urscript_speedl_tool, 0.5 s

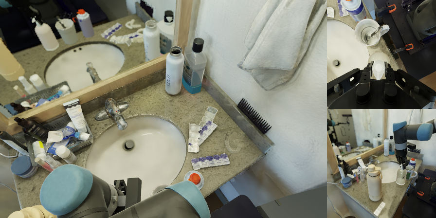R -88 628 76, 21 98 0, 1 -1 -100, 26. Camera 806, 1 84 55, 100 -2 0

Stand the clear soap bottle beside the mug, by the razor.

speedl(in_tool([-0.001, -0.001, 0.006, 0.00, 0.00, 0.00]), a=5)
rq_move(254)
